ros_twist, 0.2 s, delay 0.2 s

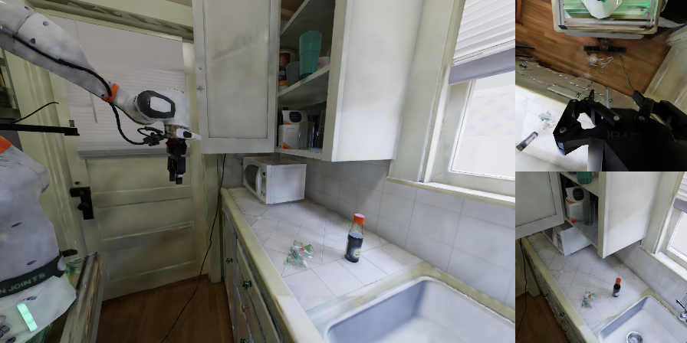R 356 65 245, -12 -8 -99, -4 100 -7, 88. Camera 216 -617 415, 62 76 -19, 78 -63 1

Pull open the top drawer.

twist: {linear: {x: 0.036, y: -0.066, z: -0.081}, angular: {x: 0.01, y: -0.11, z: -0.10}}
gripper: {position: 0.083}
